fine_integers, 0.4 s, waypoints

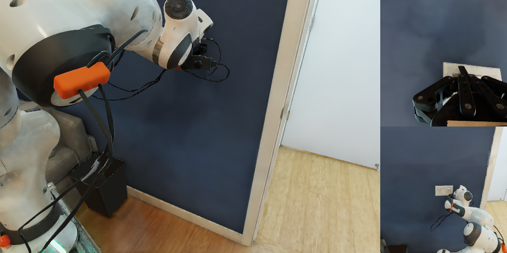R 672 90 366, 64 50 -58, -61 79 0, 0. Camera 21 -540 636, 59 58 -55, 70 -72 -1
67209,9006,36644,-7177,20970,3695,32

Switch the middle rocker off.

65728,12428,36741,-7081,20926,3618,41
